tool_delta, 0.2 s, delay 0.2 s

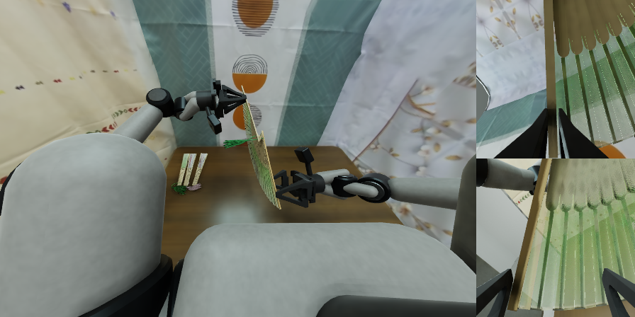R 101 329 203, -99 -1 -13, -11 60 79, 84. L 14 166 420, 99 -1 12, -4 92 38, 10. Base. Camera 533, 0 72 70, 100 0 0

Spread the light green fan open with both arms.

R491500498499499504458 L500500500500500500490 B500500500
